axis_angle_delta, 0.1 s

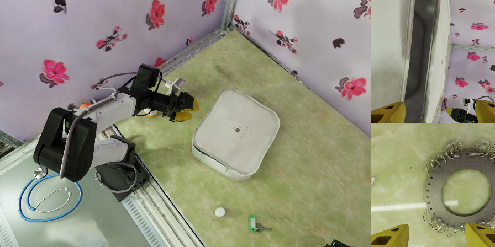R 205 -261 99, 16 -2 -99, -6 -100 1, 49. L 267 267 145, 64 -70 -31, 23 -22 95, 59. Camera 30 2 837, 25 32 -91, 78 -62 0

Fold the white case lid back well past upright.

right position: 1.0 0.1 -0.5; rotation: 0.05 -0.03 -1.00 10.1; gripper: 5.0
left position: 1.9 -0.7 -0.3; rotation: 0.38 0.02 0.92 1.1; gripper: 6.0
